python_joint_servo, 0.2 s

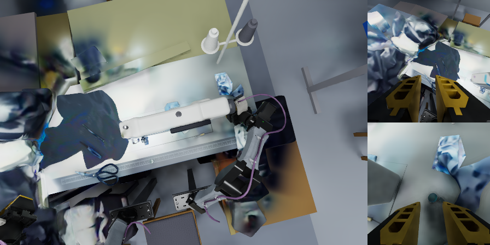R joints -49 128 95 -45 -38 -56, 384 -441 43, 57 28 -77, 26 -95 -15, 36. L joints 42 79 116 -83 12 12, 240 333 401, 64 30 -70, 43 -90 0, 22. Camera 309 -182 952, 8 -2 -100, -24 -97 0
right.servo_j([-0.848, 2.237, 1.662, -0.779, -0.658, -0.977])
right.gripper.move(0.036)
left.servo_j([0.739, 1.378, 2.024, -1.446, 0.213, 0.208])
left.gripper.move(0.022)

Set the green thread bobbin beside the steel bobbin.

right.servo_j([-0.818, 2.262, 1.654, -0.717, -0.641, -0.928])
